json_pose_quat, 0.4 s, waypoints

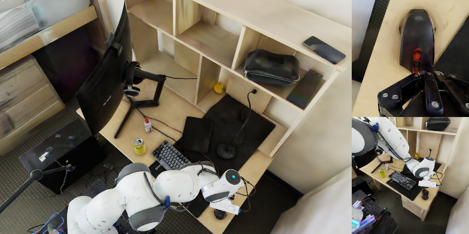R 556 -301 42, 0 1 -100, -43 90 0, 0. Camera 137 -360 1368, 41 38 -83, 68 -73 0
{"arm": {"position": [0.556, -0.301, 0.042], "rotation": [0.002, -0.223, 0.975, 0.003], "gripper": 0.000}}

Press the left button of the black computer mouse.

{"arm": {"position": [0.560, -0.302, 0.030], "rotation": [-0.002, -0.217, 0.976, 0.002]}}
